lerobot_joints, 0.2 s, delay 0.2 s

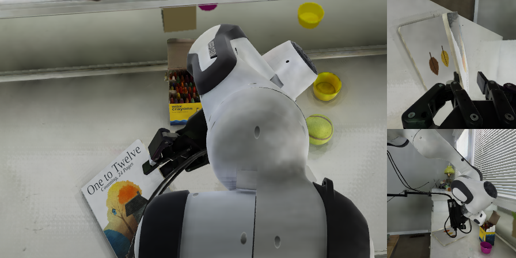R joints -5 21 -9 -117 48 106 -45, 519 47 108, -14 73 -67, -1 67 74, 36. Camera 8 50 1149, 49 -7 -87, -14 -99 0
{"j1.pos": -5.1, "j2.pos": 21.4, "j3.pos": -8.7, "j4.pos": -116.9, "j5.pos": 47.7, "j6.pos": 106.0, "j7.pos": -44.6, "grip.pos": 41}

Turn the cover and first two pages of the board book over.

{"j1.pos": 1.7, "j2.pos": 8.9, "j3.pos": -6.3, "j4.pos": -125.2, "j5.pos": 42.3, "j6.pos": 112.3, "j7.pos": -35.5, "grip.pos": 41}
